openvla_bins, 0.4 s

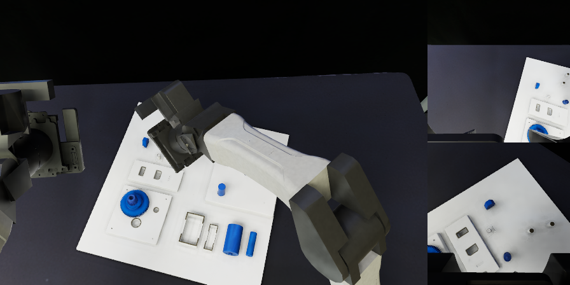R -67 37 842, -36 9 93, 74 -58 34, 36. L -272 25 676, -8 -27 96, 100 -6 6, 73. Camera 820, 0 -49 -87

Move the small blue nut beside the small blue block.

129 133 137 128 129 128 123 128 128 128 128 128 128 252
